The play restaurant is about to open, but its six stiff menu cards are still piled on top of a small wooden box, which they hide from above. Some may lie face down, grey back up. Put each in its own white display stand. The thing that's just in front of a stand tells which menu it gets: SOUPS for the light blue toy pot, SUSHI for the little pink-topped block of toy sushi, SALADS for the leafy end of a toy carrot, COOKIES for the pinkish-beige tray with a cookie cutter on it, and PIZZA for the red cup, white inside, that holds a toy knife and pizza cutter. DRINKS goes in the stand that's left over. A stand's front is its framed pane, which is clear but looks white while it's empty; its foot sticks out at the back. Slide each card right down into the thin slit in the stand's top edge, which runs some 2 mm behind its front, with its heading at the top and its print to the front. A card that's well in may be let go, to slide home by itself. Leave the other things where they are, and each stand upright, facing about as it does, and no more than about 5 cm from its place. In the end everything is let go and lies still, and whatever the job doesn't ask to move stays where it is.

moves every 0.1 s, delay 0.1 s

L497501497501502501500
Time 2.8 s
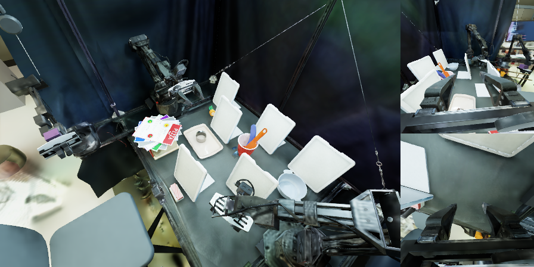C550 R524679295492599512580514442062 L500620398564499423424491436062

L489504489503506502500
L478506478506512503500
L464508468509518504500
L453510463513522504500
L443514464516525504500
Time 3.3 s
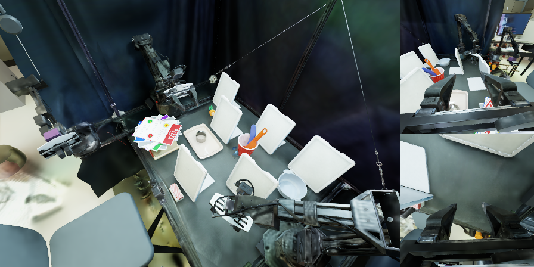C550 R524679295492599512580514442062 L490625390551510415415492448062

L437514468518526504500
L433515474519525502500
L433514482520524500500
L437510490519522497500
L443508497518520494500
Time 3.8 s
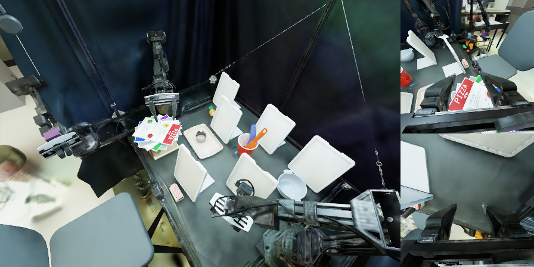C550 R524679295492599512580514442062 L458635379512541410401497486062

L451504501515517492500
L460500503512514492500
L468498504509511492500
L478496503506508494500
L486494500503505496500
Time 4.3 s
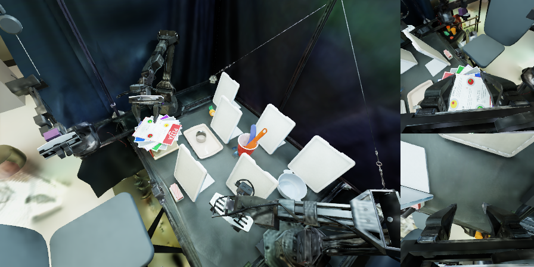C550 R524679295492599512580514442062 L441638381499557418400507507062

L494493498501502498500
L498493497
L500493497
L500493497
L500493497
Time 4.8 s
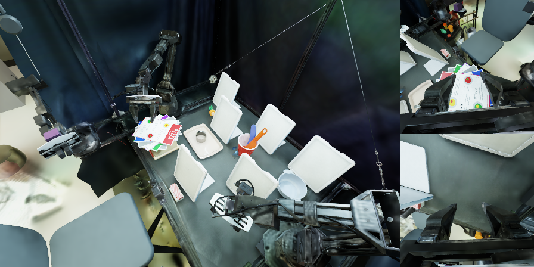C550 R524679295492599512580514442062 L438639382498560420401509509062

L500493497
L499495498
L500497498
L500498499
hold
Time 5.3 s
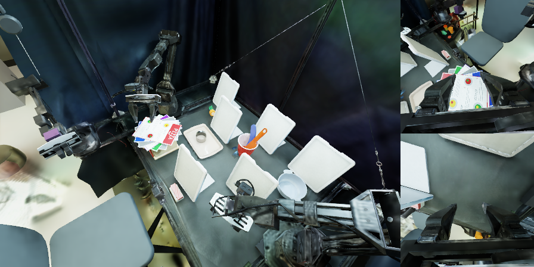C550 R524679295492599512580514442062 L438637381498559419401509509062

hold
L488502506503504494466
L476504512507509489466
L470504517509511484479
L473505519510510482500
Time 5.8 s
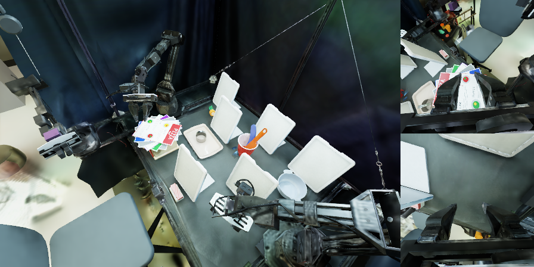C550 R524679295492599512580514442062 L433638384498563423403517516030

L479505519508507480500
L484507519506506479500
L489506518503504478500
L492505518501503478500
L494505518500503477500
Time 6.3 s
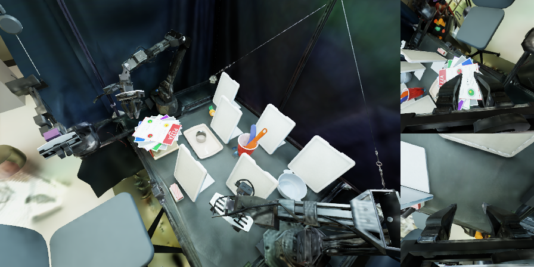C550 R524679295492599512580514442062 L423642393512570430416545531028

L495504519498502477500
L497504520496501478500
L497503521494502478500
L500503522493502478500
L502505522491503478500
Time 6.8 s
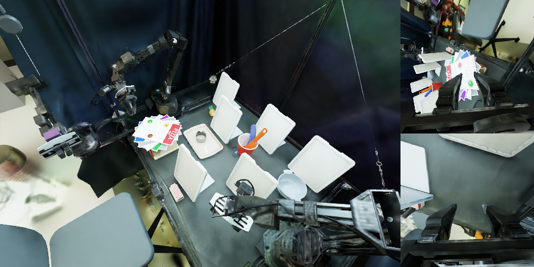C550 R524679295492599512580514442062 L419644402529562427434568532028

L504505521490504478500
L505504520489505479500
L507504519488505480500
L509504517487505480500
L511503515486506480500
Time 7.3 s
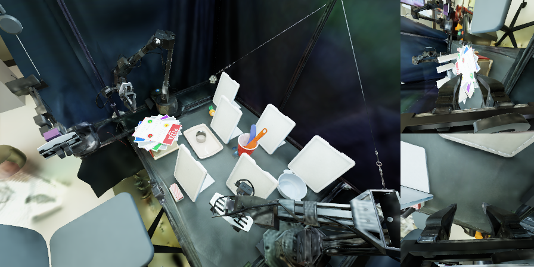C550 R524679295492599512580514442062 L419647412539541417461589525028

L513501512487506482500
L512500508490505488500
L512499505491504490500
L513498504491504490500
L513498504491504489500
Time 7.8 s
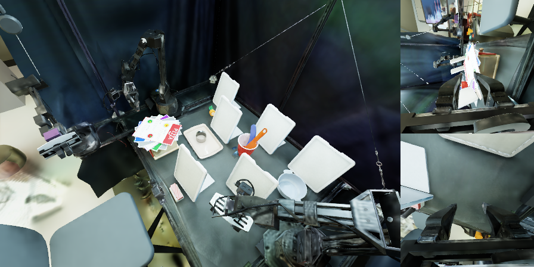C550 R524679295492599512580514442062 L421649416537521409482597515028

L511498503492503492500
L512497503491504491500
L513496504489505489500
L512495503490506489500
L510495501493503493500
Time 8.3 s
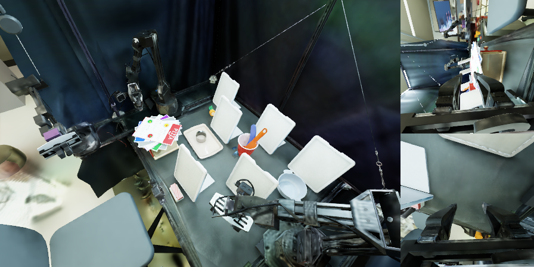C550 R524679295492599512580514442062 L423649419531504405499600504028

L509495499496501497500
L508495498497500499500
L508495498497499499500
L508496498497499500500
L508496498497499499500
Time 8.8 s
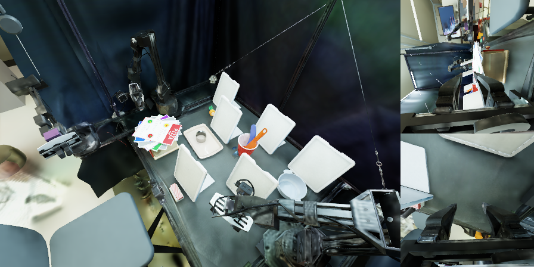C550 R524679295492599512580514442062 L423649419530502404501600502028

L506497498
L504498499
L502499500
hold
hold
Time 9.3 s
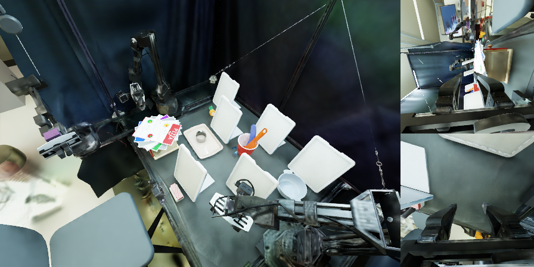C550 R524679295492599512580514442062 L425648419530500405502600500028

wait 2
L501509499
L501517498
L501523498
L502525498500500500500
L503524497
L503522496
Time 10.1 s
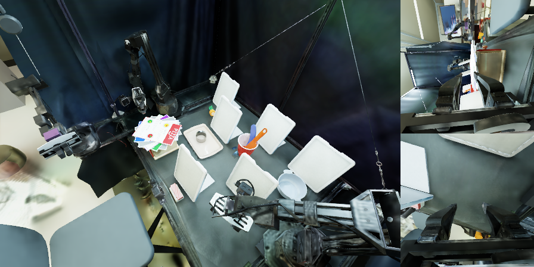C550 R524679295492599512580514442062 L425656418529499404500600499028

L503514496
L504508493
L505506491
L505504489
L505502489
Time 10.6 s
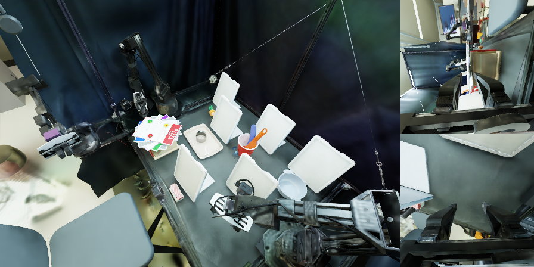C550 R524679295492599512580514442062 L426661416529499404500600499028

L505501490
L504501493
L504500493
L504500493
L505501492
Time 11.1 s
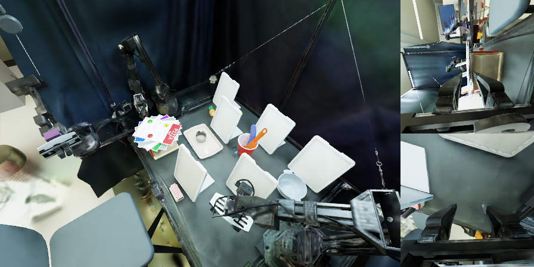C550 R524679295492599512580514442062 L427661412529499404500600499028

L504501495
L503501497
L502500499
L503500499
L503501500
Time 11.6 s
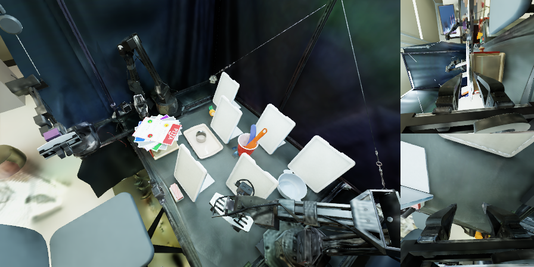C550 R524679295492599512580514442062 L427661411529499404500600499028

L502501500
hold
R500500500500500500475 L501500499501500499472
R500500500500500500475 L501500500500500499472
R500500500500500500485 L501500500500500500486
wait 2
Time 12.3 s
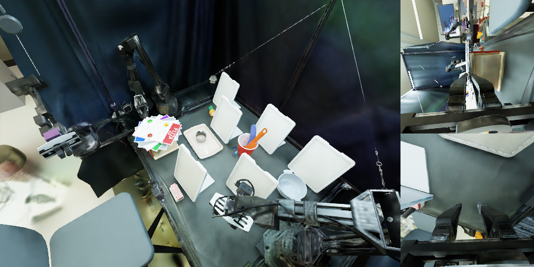C550 R524679295492599512580514442038 L428661411530499405500600500001

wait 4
R500494500 L500496500
R500489500 L500493500
R498467500 L500482500
R495447501 L500473500
R495436501 L499468500
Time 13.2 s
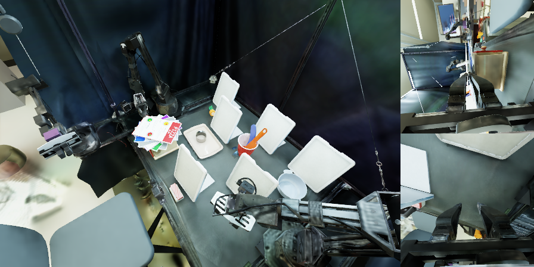C550 R526673295494599512580512442037 L428657411530500405500600500001

R496434500 L499467500
R496432500 L499467500
R495431500 L498467500
R496432500 L497466500
R496432499 L495466501
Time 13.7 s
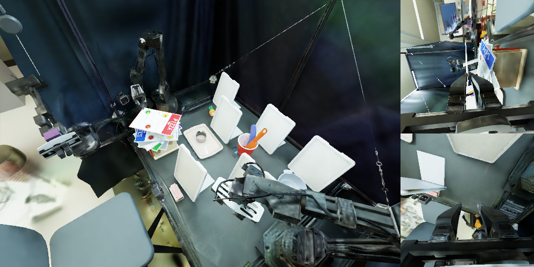C550 R525646296494599512580512441037 L429643410530500405502600500001

R496454499 L494477501
R497476499 L493488501
R496490499 L493495501
R496493499 L493497501
R496494500 L492497501
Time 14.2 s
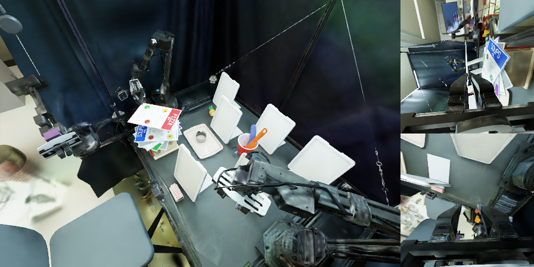C550 R525634296494599512580512441037 L430637410531499405501600500001

R496494500 L492497501
R497495500 L495498500
R498497499 L497499500
hold
hold
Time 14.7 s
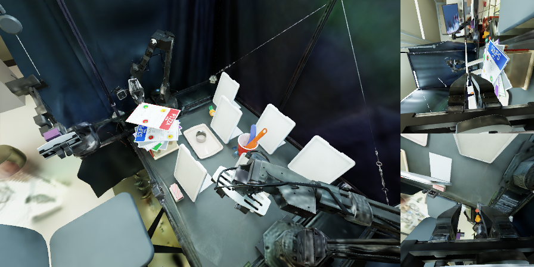C550 R524632295492599512580514442037 L428636410530499405500600499001

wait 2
L501499499500498500499
L503497496499495501499
L506493492498491503499
L512489488497486505499
L517485484495482507499
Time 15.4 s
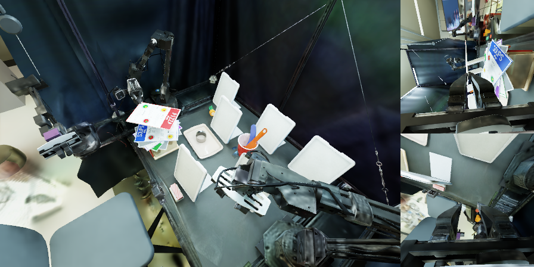C550 R524632295492599512580514442037 L429634409536499407498600498001

L522481482493479508499
L527478480492477508499
L531476480490476508499
L535474481489475507499
L537473483489475506499
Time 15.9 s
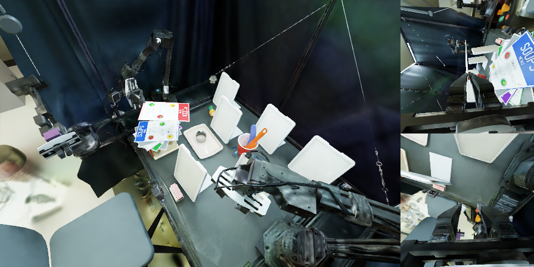C550 R524632295492599512580514442037 L440625401564495424490598485001

L538473486489476505499
L537474490489479504499
L533478493490482503499
L526482496492486502499
L518488498495491501499
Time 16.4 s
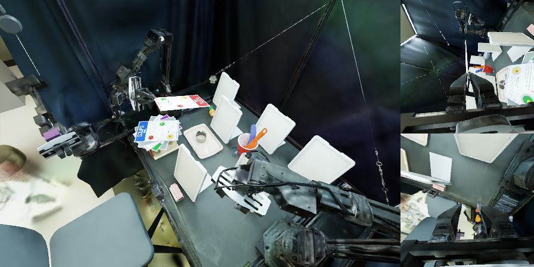C550 R524632295492599512580514442037 L456615395586490450492594467001

L509494499497496501499
L503497499
L502498499
L502498499
L502498500
L502499500
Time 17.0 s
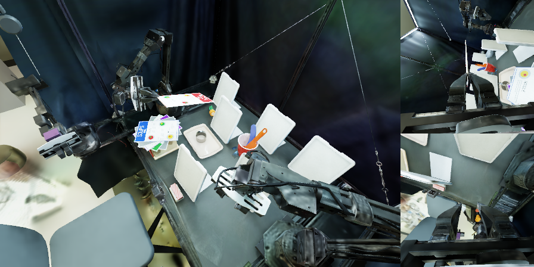C550 R524632295492599512580514442037 L459613395589489455494593464001

hold
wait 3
R499500500
R496501499498498502500
R492503498496496503500
R486504498493495506500
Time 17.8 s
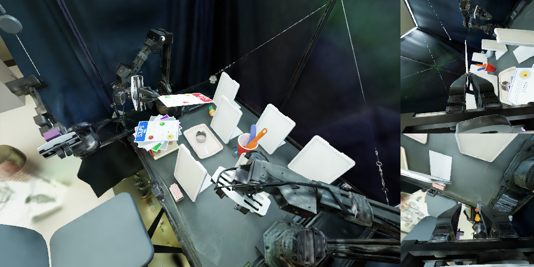C550 R523632295490599511581514444037 L459613395589489455493593463001

R481505499491494508500
R476504500490493511500
R471502501490493514500
R467499504490493517500
R464496509490494521500
